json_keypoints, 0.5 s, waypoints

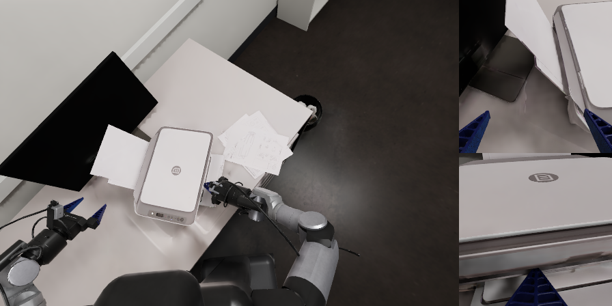R 395 31 90, 42 87 -27, 90 -44 0, 0. L 343 430 275, 76 -28 -58, -36 -93 -1, 103. Camera 204 -193 1062, 32 9 -95, -10 -99 -12
{"right": {"points": [344.1, -73.0, 121.3, 385.7, 35.4, 89.6, 403.7, 26.6, 89.5]}, "left": {"points": [251.2, 463.7, 344.8, 320.5, 371.9, 274.3, 364.5, 487.2, 275.4]}}

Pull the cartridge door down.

{"right": {"points": [340.1, -65.3, 106.3, 382.0, 43.2, 75.0, 399.9, 34.4, 74.8]}}
